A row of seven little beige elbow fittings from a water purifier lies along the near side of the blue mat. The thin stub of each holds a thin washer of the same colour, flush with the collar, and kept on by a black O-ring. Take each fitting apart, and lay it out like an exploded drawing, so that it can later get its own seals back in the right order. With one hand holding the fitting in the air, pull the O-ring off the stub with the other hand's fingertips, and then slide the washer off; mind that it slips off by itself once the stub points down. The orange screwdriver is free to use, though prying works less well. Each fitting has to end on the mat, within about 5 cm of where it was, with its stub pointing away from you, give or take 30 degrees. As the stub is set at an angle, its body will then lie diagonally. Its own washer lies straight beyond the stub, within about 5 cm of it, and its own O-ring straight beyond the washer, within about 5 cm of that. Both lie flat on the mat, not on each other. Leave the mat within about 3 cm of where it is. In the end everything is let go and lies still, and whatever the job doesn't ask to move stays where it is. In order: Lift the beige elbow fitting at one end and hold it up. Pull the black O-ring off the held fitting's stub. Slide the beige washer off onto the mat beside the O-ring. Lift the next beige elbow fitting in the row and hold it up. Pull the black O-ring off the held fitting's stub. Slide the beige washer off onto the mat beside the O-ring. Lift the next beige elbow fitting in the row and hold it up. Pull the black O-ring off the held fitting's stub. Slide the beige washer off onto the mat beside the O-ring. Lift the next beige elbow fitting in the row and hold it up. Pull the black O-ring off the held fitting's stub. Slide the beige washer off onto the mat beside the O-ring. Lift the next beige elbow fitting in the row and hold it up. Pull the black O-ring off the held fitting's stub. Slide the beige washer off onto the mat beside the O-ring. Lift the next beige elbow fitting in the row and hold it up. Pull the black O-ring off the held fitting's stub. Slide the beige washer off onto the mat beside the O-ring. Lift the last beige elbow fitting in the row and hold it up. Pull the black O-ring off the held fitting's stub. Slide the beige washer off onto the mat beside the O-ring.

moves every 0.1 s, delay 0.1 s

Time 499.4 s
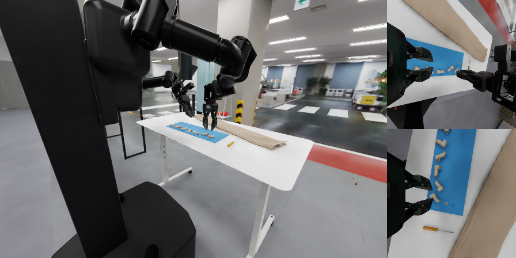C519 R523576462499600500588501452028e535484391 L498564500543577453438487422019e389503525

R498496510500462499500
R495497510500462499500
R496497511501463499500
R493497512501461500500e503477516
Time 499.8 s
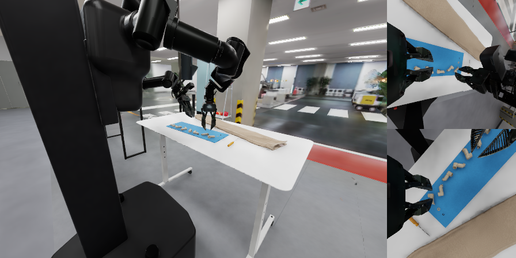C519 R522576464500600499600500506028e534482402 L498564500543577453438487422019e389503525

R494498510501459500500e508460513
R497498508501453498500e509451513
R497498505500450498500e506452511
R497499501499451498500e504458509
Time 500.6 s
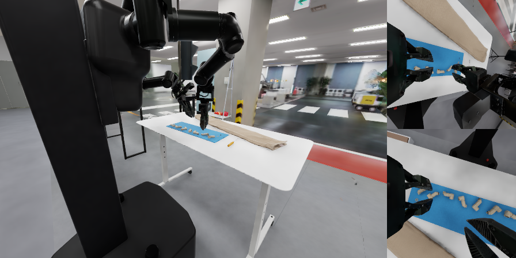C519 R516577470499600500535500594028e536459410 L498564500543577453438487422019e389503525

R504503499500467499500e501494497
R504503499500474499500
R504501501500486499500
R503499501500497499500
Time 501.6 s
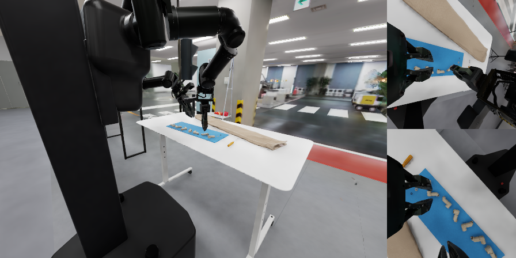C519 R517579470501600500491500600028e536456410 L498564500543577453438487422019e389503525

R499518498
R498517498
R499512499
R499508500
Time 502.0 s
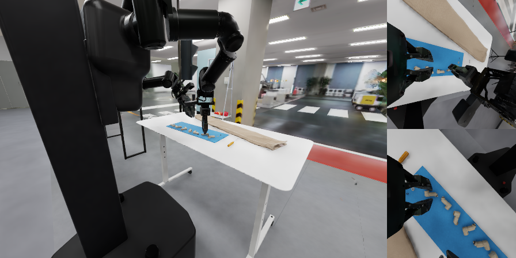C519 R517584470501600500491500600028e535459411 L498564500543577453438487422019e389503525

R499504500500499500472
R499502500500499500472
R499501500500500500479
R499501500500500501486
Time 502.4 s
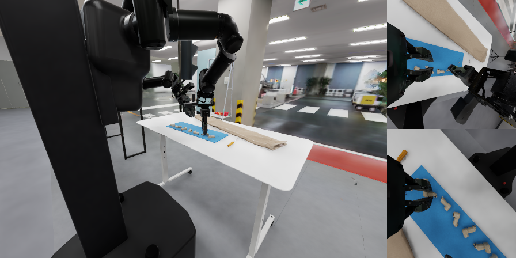C519 R517586470501600500491500600015e535460412 L498564500543577453438487422019e389503525

R500501500500500501486
R500501500500500500486
hold
R499492500
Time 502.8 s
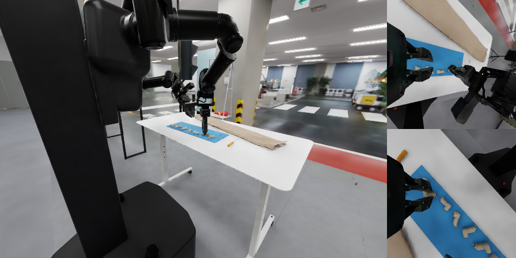C519 R517586470500600500490500600015e535459411 L498564500543577453438487422019e389503525

R499483500
R502474502509503502490
R505470504518506504490
R511471501527510507490 L509496493
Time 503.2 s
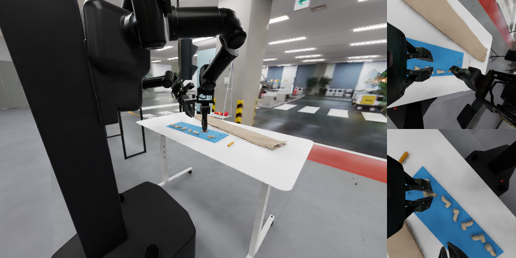C519 R517579471498600508493492599015e537457404 L498564500543577453438487422019e390503525

R514473501534513510490 L518492486
R519482497535513513490e497522406 L532486476
R520490497534512515490e489529423 L538485470
R523499496533512517490 L544487464
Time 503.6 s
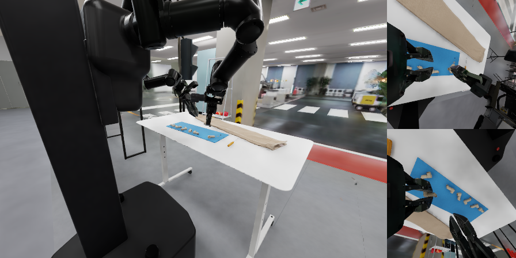C519 R522569473488582555513446583015e539460373 L506560493543577453439487422019e398504523

R523502496533511517490 L545491463
R518506495526508514490 L536502468
R512509494519505512490 L527510475
R504505499510501506490 L516515486
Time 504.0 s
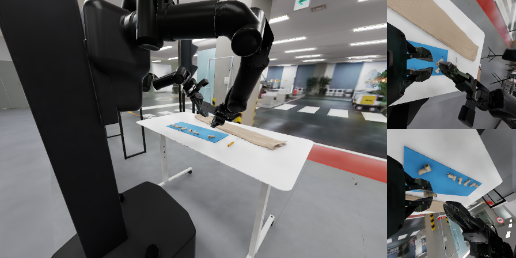C519 R530568473483547587538422550015e536470363 L522558479544577453438487422019e414506516

R502506498 L510513490
R499499501 L504509497
R499498501 L500505499
R499499501
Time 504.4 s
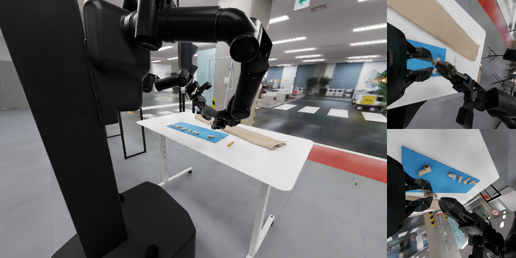C519 R531569473482542589540421546015e536474366 L526562476543577453438487422019e418507513

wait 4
L502503500500500500491
L504505500500500500491
L503504500500500500493
L502503498
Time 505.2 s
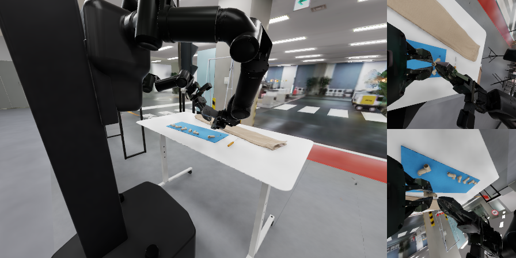C519 R530569473482542589540420545015e536474366 L526563476543577453438487422012e419507512

L502504497
L502504497
L502503498
L502501498
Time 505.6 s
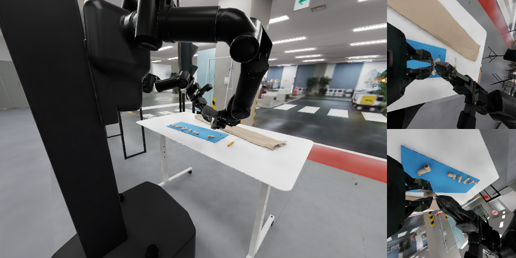C519 R530569473482542589540420545015e536474366 L527565475544577453438487422011e419507512

L501501498
L501501498e502495503
L501502498e502495504
L500500500
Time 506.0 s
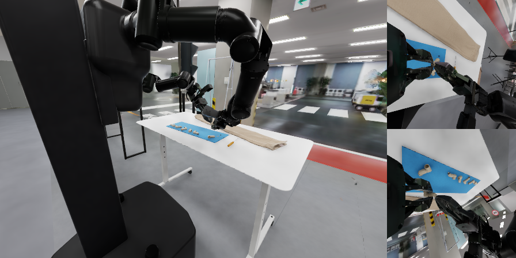C519 R531569473482542589540420546015e536474366 L528565475544577453438487422011e420507512

R499499501
R498499501
R499499501
L500500500500500500489
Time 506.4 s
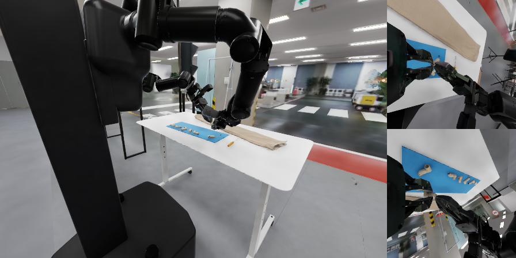C519 R531569473482542589540420546015e536474366 L528565475544577453438487422011e420506512

L500499500500500500489
L500499500500500500493
L499500500500500500494
L500500500500500500494
hold
L499498501500500500509
L498497502
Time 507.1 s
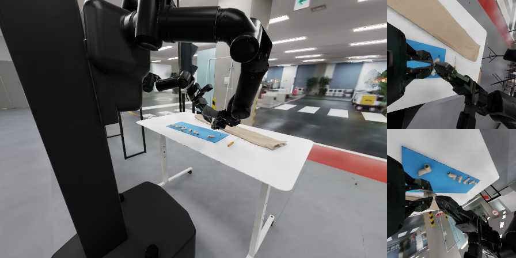C519 R531569473482542589540421546015e536474366 L528565475544577453438487422007e420506513

L498495503
L498495503
R502501499 L498494504
R502502498 L497493504
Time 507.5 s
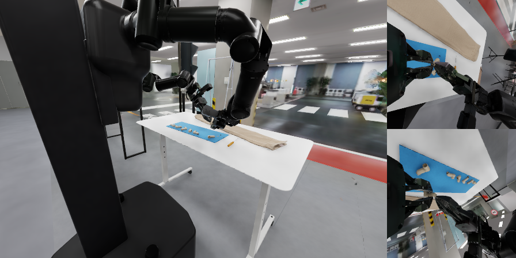C519 R530569473481541589540420545015e536474366 L527564475543577453438487422007e419505513

R503502498 L497492505
R504503498 L498492505
R503503498 L499494504
L500497502
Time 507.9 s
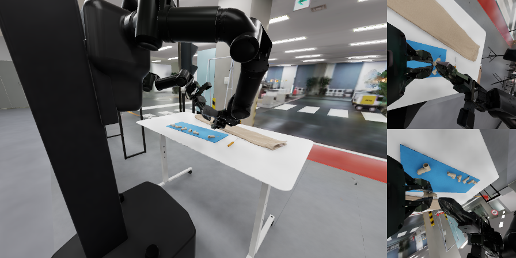C519 R530569473482541589540420545015e536474366 L526562477543577453438487423007e418505515

L500498502
L500498502
L500498502
L500498501
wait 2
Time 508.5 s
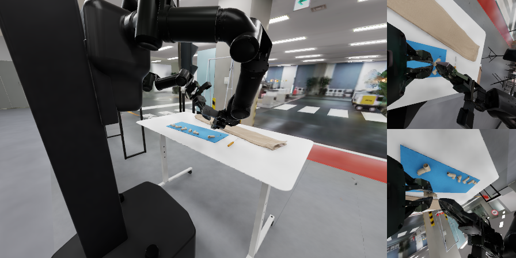C519 R530569473482542589540420545015e536474366 L526562477543577453438487422007e418504515

L500508509505504501500
L500517518510509501500
L507536521513513502500
L513552518514514502500
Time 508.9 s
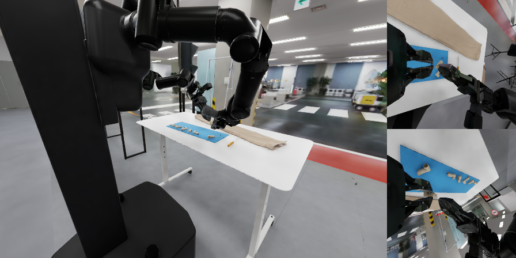C519 R530569473482542589540420545015e536474366 L526566481539581456432493427007e421502515

L512549507510510502500
L507540500506506502500
L504525499503503501500
L500515498
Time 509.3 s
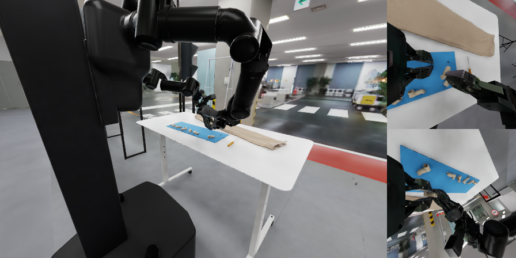C519 R530569473482542589540420545015e536474366 L531583485533586461423500436007e429501510

L499507498
L499504497
L500502497
L501502497
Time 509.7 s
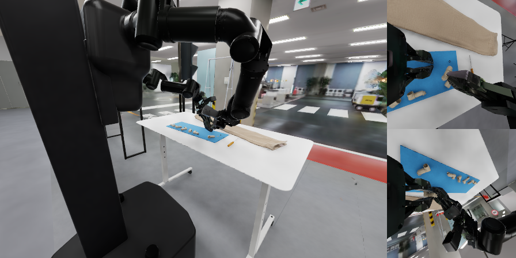C519 R530569473482542589540420545015e536474366 L531585485532587462423500436007e430501509

L500501498
hold
hold
hold
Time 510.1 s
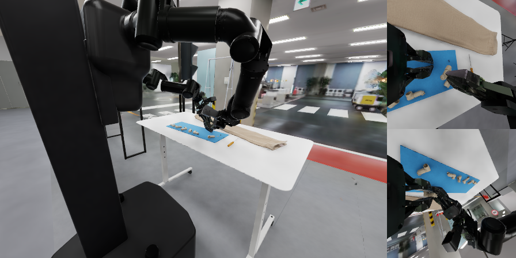C519 R530569473482542589540420545015e536474366 L531585484532587461423500437007e430501509

hold
L500500501500500500514
L500500501500500500512
L500496501500500500509
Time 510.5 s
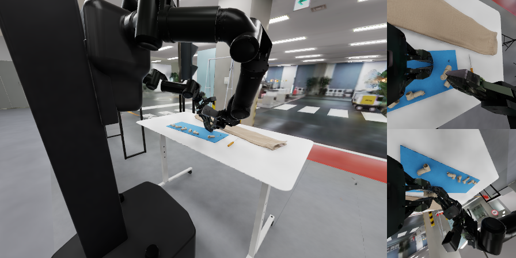C519 R530569473482542589540420545015e536474366 L531585484532587462423500437013e430501509

L500491501
L496476502497496500500
L493464503494493499500
L489452497490489498500
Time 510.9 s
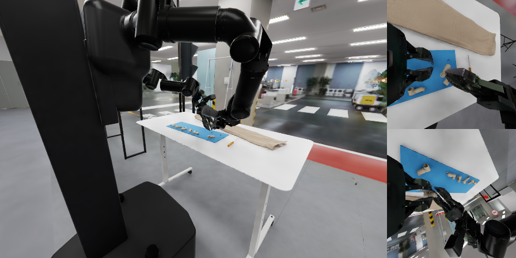C519 R530569473482542589540420545015e536474366 L529580484533586461425498434018e427501511

L485447488488487498500
L493462479488489497500
L503479476489491497500
L504498481493495500500
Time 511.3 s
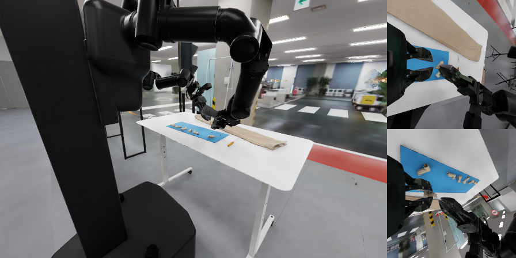C519 R530569473482542589540420545015e536474366 L525564480542579455437490423018e419503516

L507504487
L506505494
L503503496
L502501498
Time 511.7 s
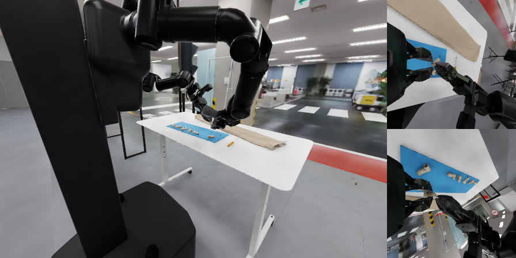C519 R530569473482542589540420545015e536474366 L527565475543577453439486422018e419506513

L501500498
hold
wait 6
L501500500500500500491
L501500500500500500491
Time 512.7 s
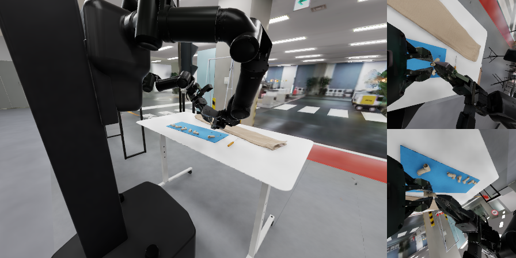C519 R530569473482542589540420545015e536474366 L527565475543577453439486422018e420506513

L500500501500500500493
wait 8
L499499501
L499498501
L498497502
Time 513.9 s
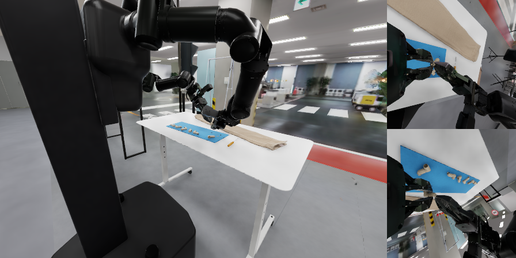C519 R530569473482542589540420545015e536474366 L527565475543577453439487422012e420506513

L498496503
L498497502
L499498501
hold
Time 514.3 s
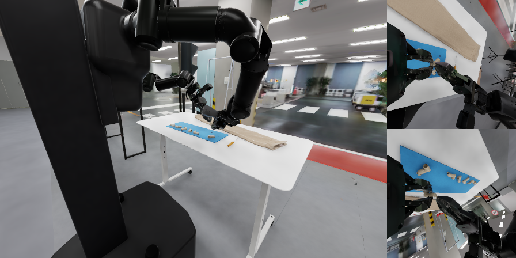C519 R530569473482542589540420546015e536474366 L527564476543577453439487422012e419505514

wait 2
L499497501
L499496502
L498495504
L497493504
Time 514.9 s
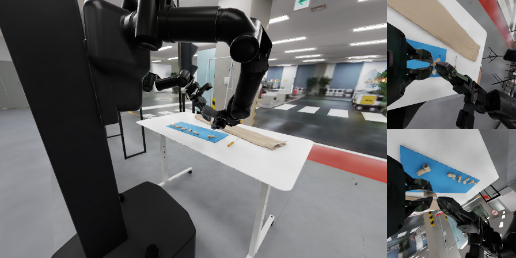C519 R530569473482542589540420546015e536474366 L526563476543577453439486422012e419505514

L494503509505505500500
L492514512510510500500
L496536511514513501500
L500551506515515502500
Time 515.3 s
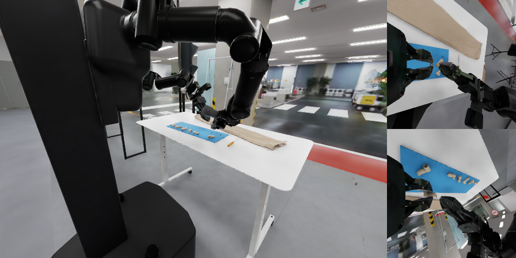C519 R530569473482542589540420546015e536474366 L524566480539581456432493427012e419503516

L502548498510511503500
L504537495505506502500
L503522497502502500500
L500514497
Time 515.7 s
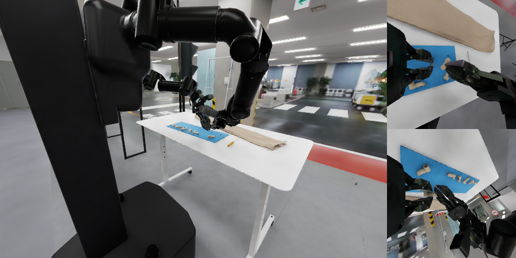C519 R530569473482542589540420546015e536474366 L525582480532586461423500436012e424502513

L500507498
L500503498
L501501498
L501501498
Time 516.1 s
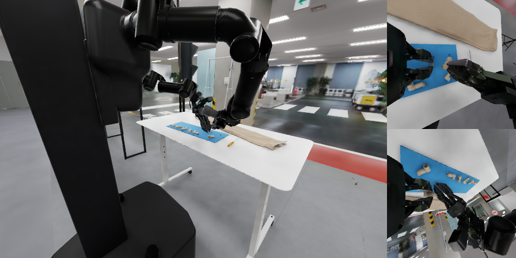C519 R530569473482542589540420546015e536474366 L525585480532586462423500436012e425503512

L500501498
L500501498
L500501498
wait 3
L500500500500500500508
L500499500500500500508
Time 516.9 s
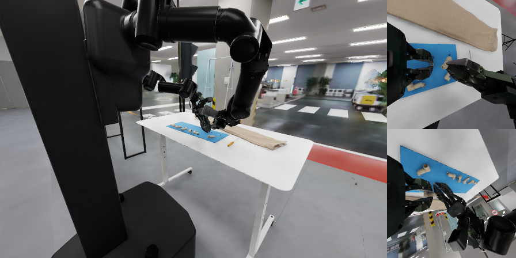C519 R530569473482542589540420546015e536473366 L525585480532586462423500436012e425503511

R500499497492504506490 L500495500500500500506
R499499495484507511490 L500491500
R497495495479512514490 L493480509496495502500
R494495495475516516490 L484470517491489504500
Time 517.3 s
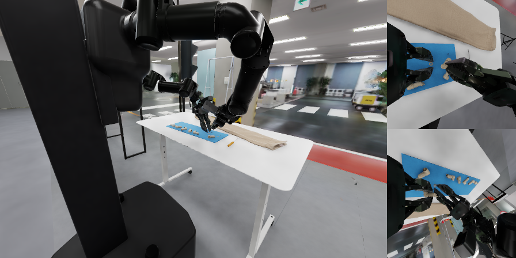C519 R530570471484554582552434554015e536470363 L525583479532586461423499436019e423503513

R488493498474518517490 L472466530489486504500
R486492501475519515490 L461468534487486504500
R484493504476520513490e508492524 L453476540488487505500
R482496504475521511490e510496539 L451480541490489505500
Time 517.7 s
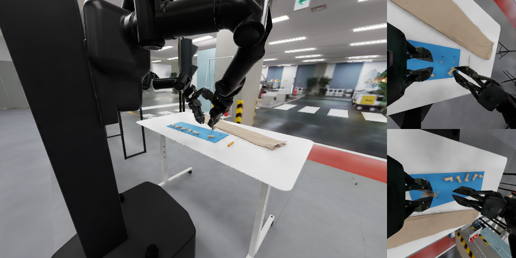C519 R528571468489580559579471553015e537464364 L512571489534581453436483425019e410502521

R480500506476522509490 L451484540492490504500
R481503507476523507490 L452487539493491504500
R485508506476525505490 L461492530494494503500
R486511506476526503490 L471494524496495502500
